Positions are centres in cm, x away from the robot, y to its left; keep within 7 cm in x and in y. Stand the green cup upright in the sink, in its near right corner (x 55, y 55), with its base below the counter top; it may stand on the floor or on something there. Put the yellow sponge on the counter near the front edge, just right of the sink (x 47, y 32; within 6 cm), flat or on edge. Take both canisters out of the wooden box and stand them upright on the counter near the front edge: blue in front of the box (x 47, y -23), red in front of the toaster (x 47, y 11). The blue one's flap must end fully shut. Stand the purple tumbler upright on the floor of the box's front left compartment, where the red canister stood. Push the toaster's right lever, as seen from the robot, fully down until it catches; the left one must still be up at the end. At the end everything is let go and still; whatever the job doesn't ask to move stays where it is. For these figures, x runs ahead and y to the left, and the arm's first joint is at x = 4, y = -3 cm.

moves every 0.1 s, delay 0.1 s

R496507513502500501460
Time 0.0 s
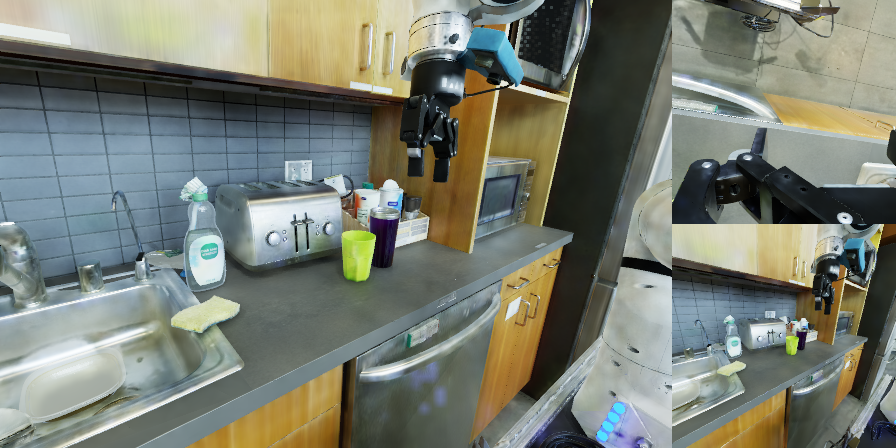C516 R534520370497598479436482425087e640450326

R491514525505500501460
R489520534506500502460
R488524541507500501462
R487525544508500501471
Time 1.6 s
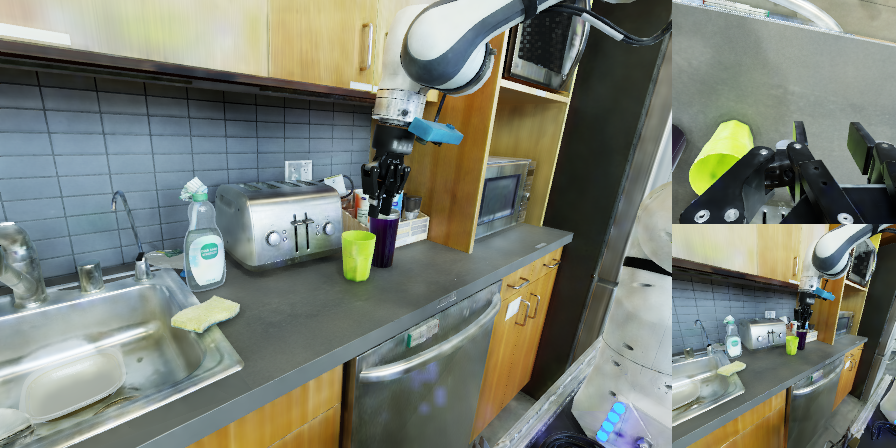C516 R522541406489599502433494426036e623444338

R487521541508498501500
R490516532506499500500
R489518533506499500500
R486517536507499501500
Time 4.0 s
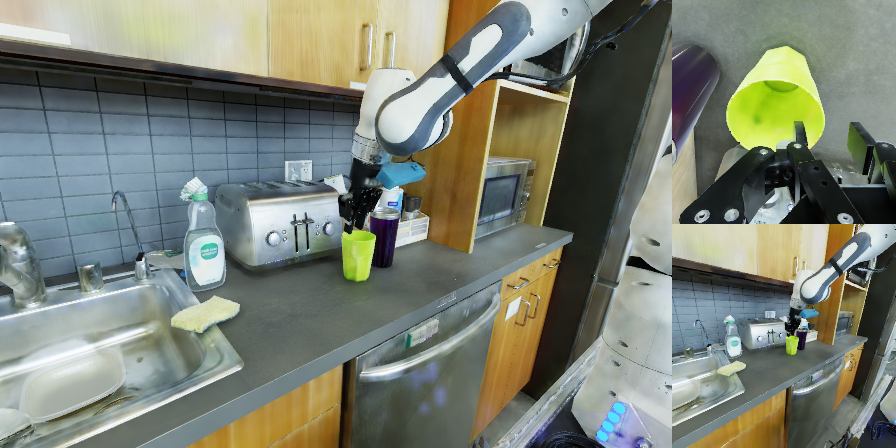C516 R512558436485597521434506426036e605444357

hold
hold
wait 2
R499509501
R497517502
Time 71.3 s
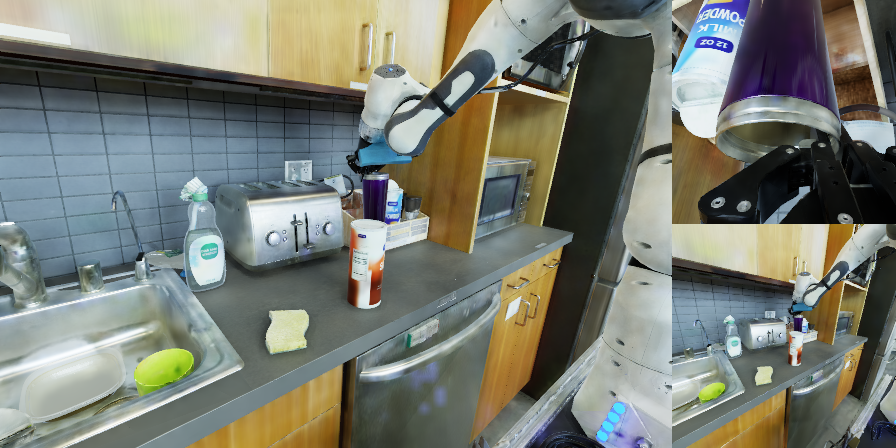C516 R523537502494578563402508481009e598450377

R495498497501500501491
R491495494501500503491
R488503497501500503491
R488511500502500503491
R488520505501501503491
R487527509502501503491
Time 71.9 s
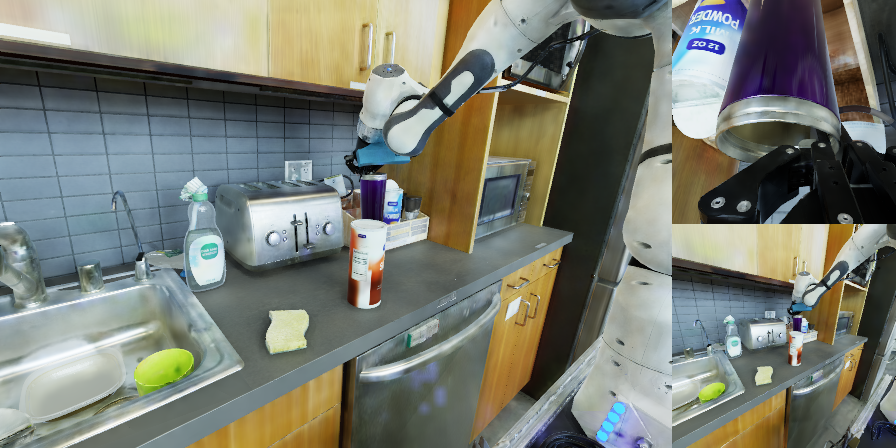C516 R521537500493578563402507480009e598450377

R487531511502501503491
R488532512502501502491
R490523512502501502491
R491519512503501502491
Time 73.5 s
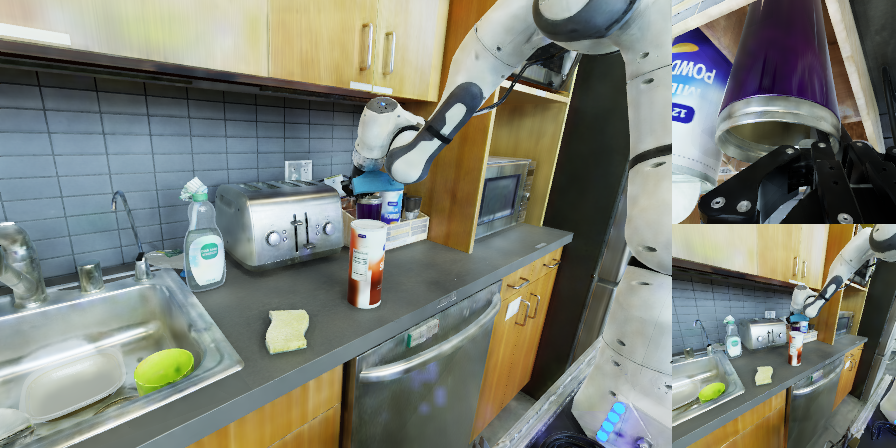C516 R519555501493578562402507480009e592455384

R492503508502501502491
R493503508502501502517
R493503507502500502517
R495504505501500501516
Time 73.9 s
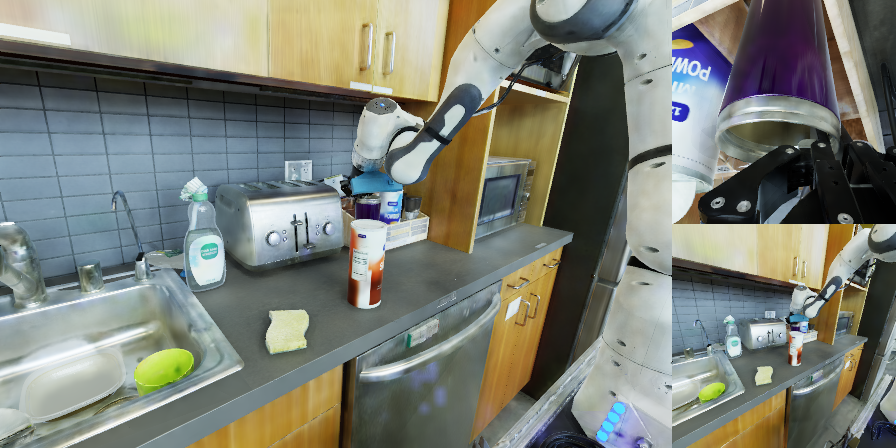C516 R518555503492577563402506480014e592455385

R498505502500500501508
R500505500
R501503499
R501501498
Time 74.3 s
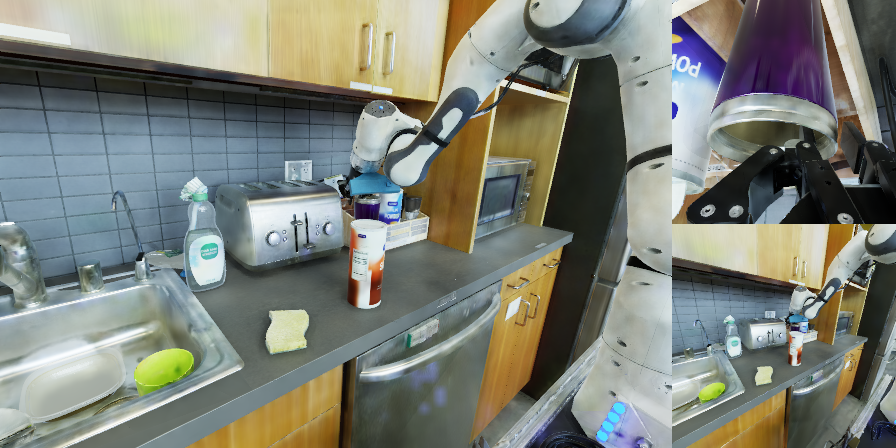C516 R517556504491577564402505480026e591456386

R501500498
R501500498
R501500498
R501500498
R501500498
R501500498
R501500498
R501500498
R501500498
R501500498
R501500498
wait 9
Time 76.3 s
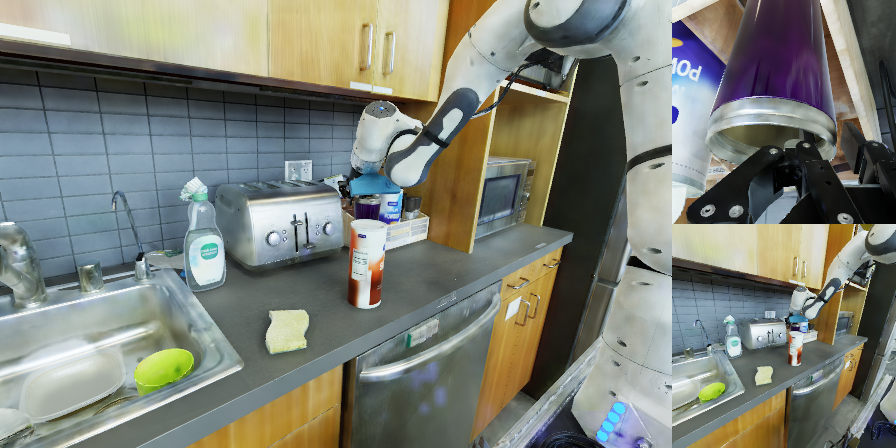C516 R517556503491577564402505480026e591456386

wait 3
R504486496
R507471491
R524460490501504500500
R541455489502508500500
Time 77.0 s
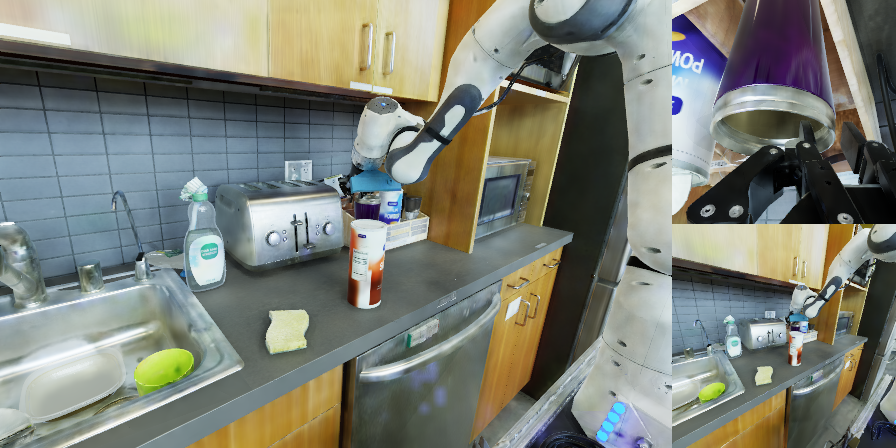C516 R518552503490576564402504481026e592454383

R552465492502511500540
R554477495502512501540
R550488497502512501540
R540495499502510501540
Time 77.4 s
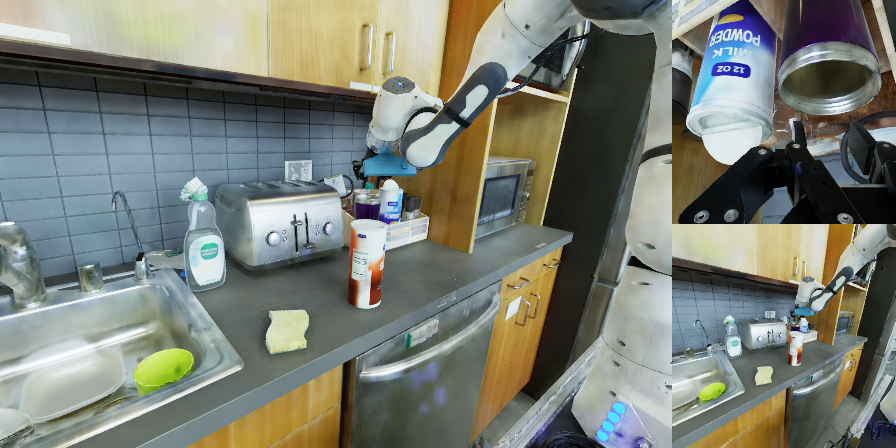C516 R530541502495574567400502490042e600449376

R532497500502509500540
R526497501502508500532
R522496502502507500524
R520496503502506500516
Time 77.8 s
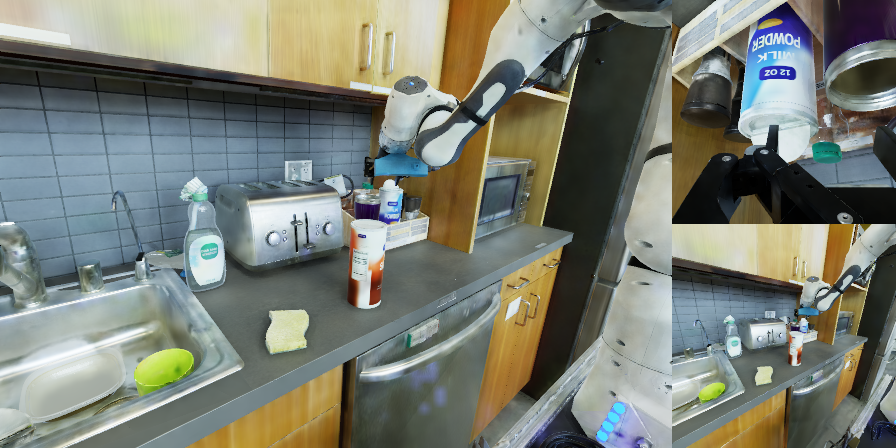C516 R540540501499573569400501498075e603448373

R518496503501505499507
R516496503501504499500
R515496503501504499500
R514496503502504499500
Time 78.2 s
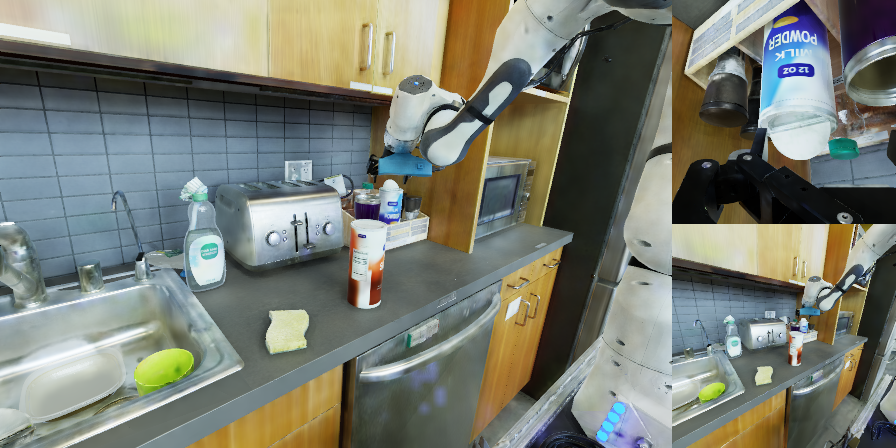C516 R544539502501572569400500502087e604447372

R514496503502504499500
R512497503501503499500
R509498503501503499500
R507498503
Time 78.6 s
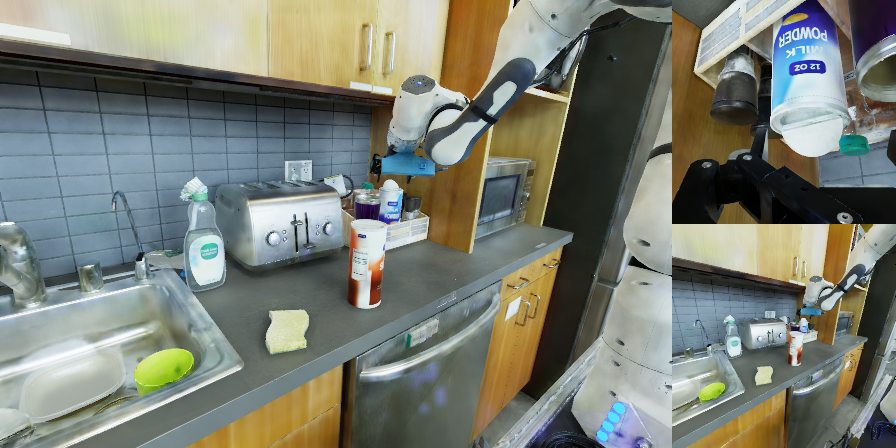C516 R546538502503572570400499505087e605447371

R505498502
R505498502
R504498502
R503498502
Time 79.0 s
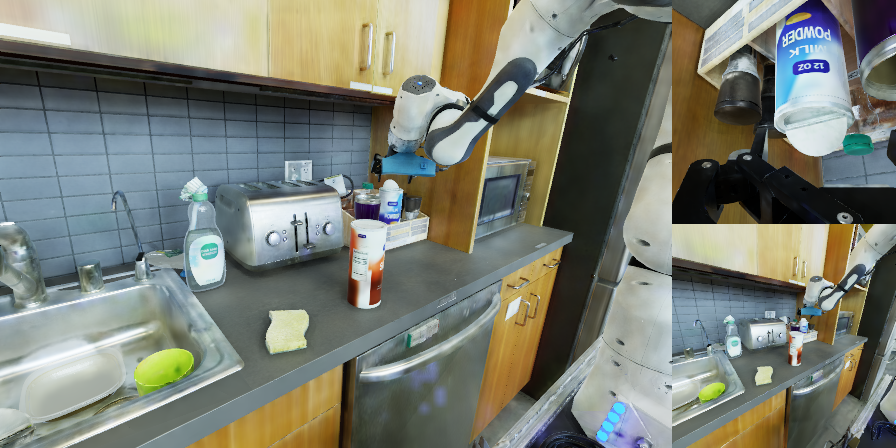C516 R547538502503572570400499506087e605447371

R502499502
hold
hold
R498500501
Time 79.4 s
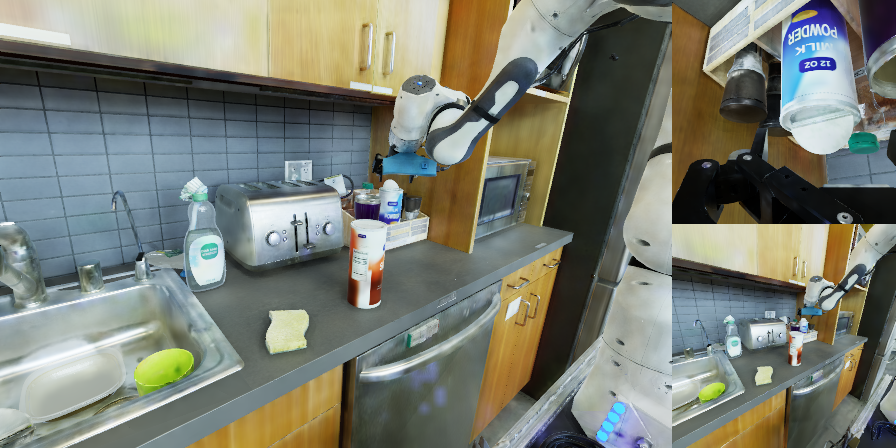C516 R548538502505571570400500507087e606447371

R498499501
R498499501
R499499501
hold
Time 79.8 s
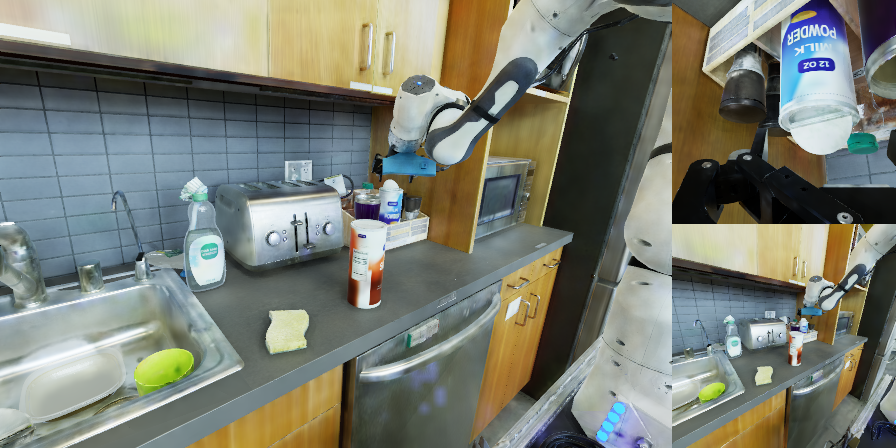C516 R548538502505571570400500506087e605447371

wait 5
R499509509
R499517517
R498523524
R496527528
R494522524
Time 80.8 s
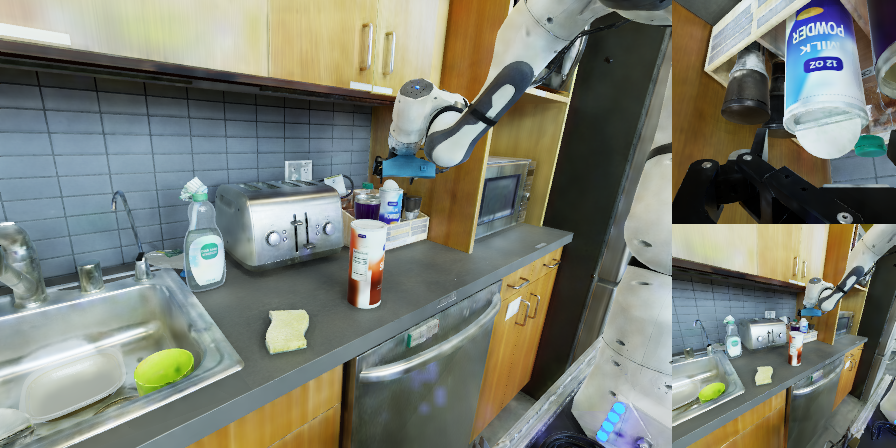C516 R549541505506571570400501508087e604448373

R494521523
R495518521
R496516519
R496513516
